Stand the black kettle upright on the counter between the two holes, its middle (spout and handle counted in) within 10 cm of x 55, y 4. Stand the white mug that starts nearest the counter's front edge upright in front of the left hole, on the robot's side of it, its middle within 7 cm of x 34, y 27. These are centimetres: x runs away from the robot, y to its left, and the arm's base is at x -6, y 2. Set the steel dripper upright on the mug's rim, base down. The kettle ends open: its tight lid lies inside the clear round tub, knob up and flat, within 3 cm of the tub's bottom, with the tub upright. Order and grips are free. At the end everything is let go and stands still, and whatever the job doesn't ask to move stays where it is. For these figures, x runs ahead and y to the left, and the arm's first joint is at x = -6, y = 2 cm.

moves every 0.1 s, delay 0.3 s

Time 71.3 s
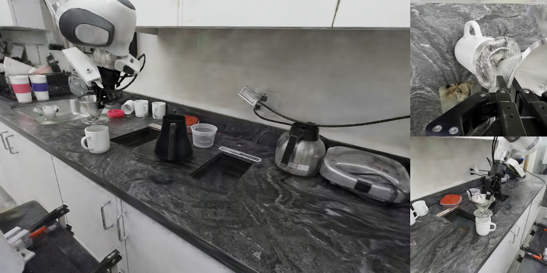C522 R412550426458586530431448550009e399443307

R499510500
R499514500
R501515501
R502516503
R504514505
R505514506
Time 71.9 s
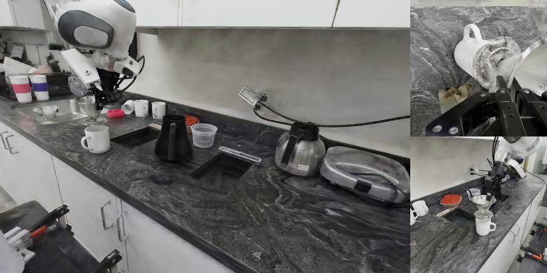C522 R411552425457585530431447550009e400443307

R505515506500501497491
R505516506500501497491
R505514506500502497491
R505511506501502497491
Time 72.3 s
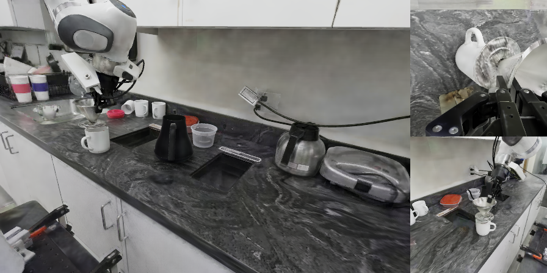C522 R411554425456585530431447550009e400443307

R505509506
R505507506
R505506506
R505506506
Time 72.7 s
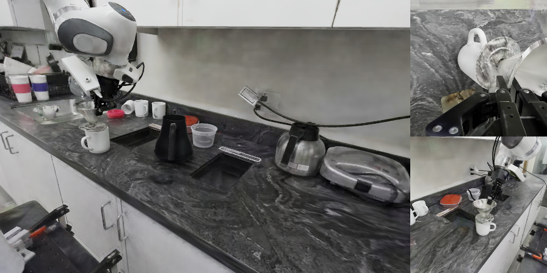C522 R411556425456585529431447550009e400443309

R504506505
R502505504
R501503502
hold
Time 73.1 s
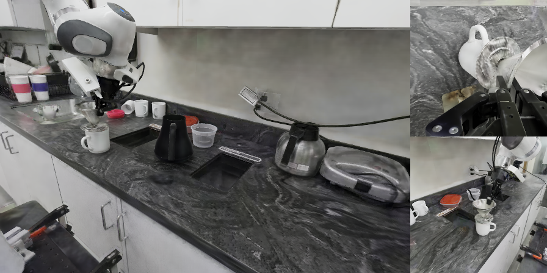C522 R412557425458585531431448550009e400443309

hold
hold
R500499501500499500535
R500499501500499500535
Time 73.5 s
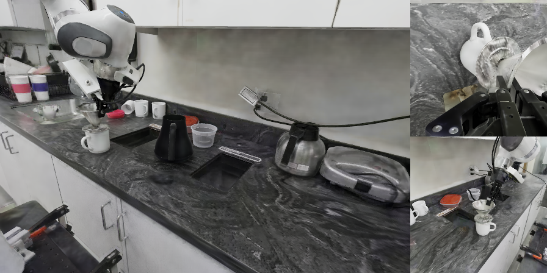C522 R412558426459586531431449551009e401443310

R500499501500500501534
R500499501499500501524
R500499501499500501515
R500499501499500501506
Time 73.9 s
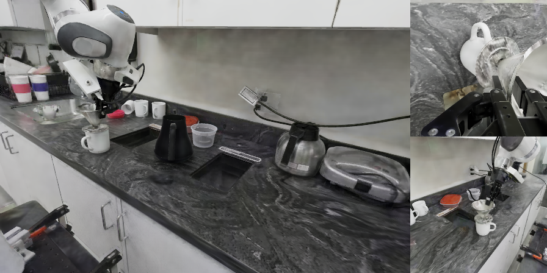C522 R412558426459586531431449550024e401443310

hold
hold
hold
hold
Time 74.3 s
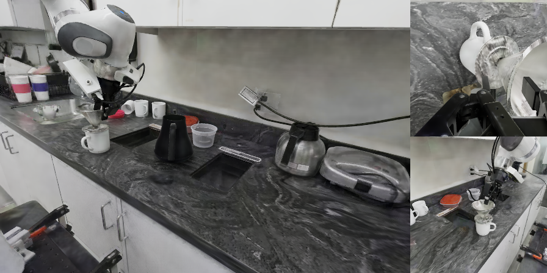C522 R412558426459586531431449550044e401442311

R500499498
R500499498
hold
R504492496
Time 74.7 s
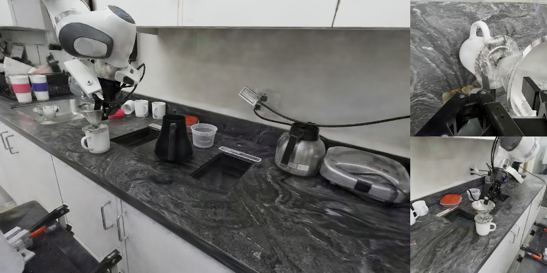C522 R412558427458586531431448550044e401442311

R508485494
R516470488500500499516
R521458483500500499516
R521456482501500498523
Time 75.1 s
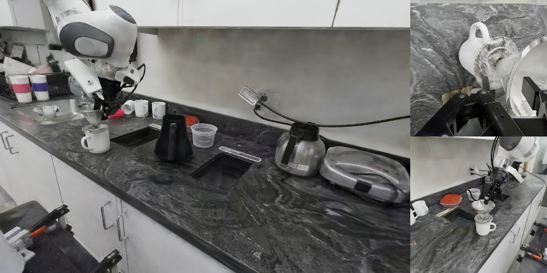C522 R412558427457585530431448551044e401443311

R517459482501501498513
R510474485500501498510
R504487489
R501496492
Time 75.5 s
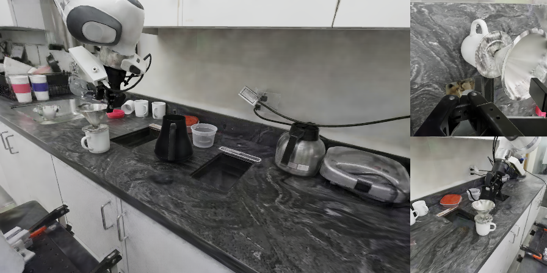C522 R418548424457585530431447550063e400443306

R500500494
R500501495
R500501495
R500501495
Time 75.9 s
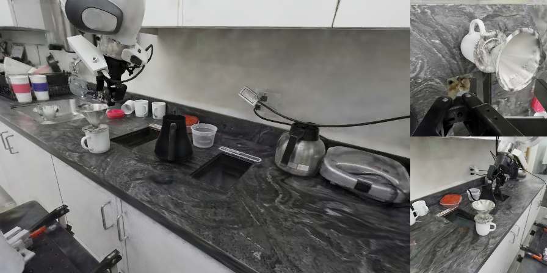C522 R419543422457585531432447550070e398443301

R499500496
R499499497
R498500497
R498500498
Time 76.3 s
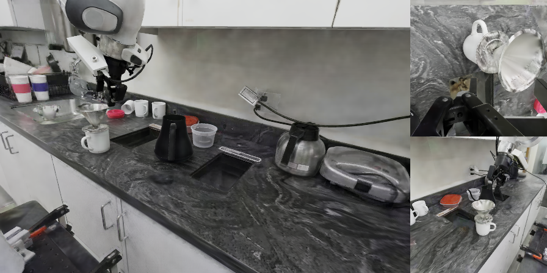C522 R420543422458586530431448551070e398443301

R499501498
hold
hold
hold
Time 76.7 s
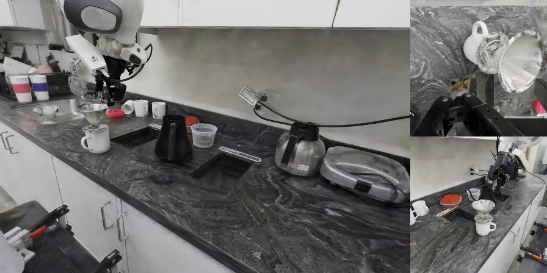C522 R419543421458586530431449551070e398444300

hold
hold
hold
hold
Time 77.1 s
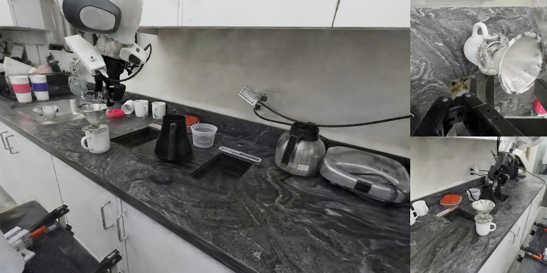C522 R419543420458586530431449551070e398444300

hold
hold
hold
hold
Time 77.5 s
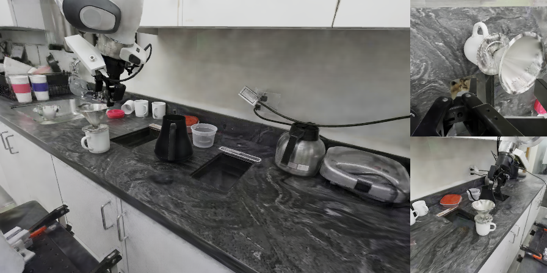C522 R419543420458586530431449551070e398444300

hold
hold
hold
hold
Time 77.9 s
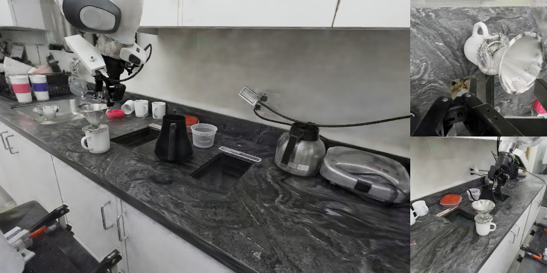C522 R419543420458586530431449551070e398444300

hold
hold
hold
hold
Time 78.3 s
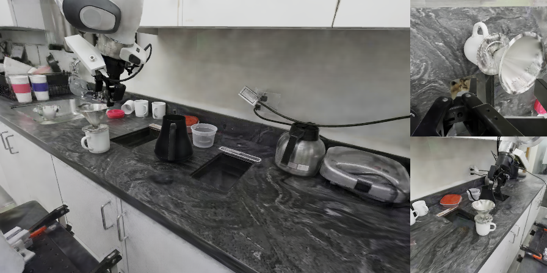C522 R419543420458586530431449551070e398444300

done
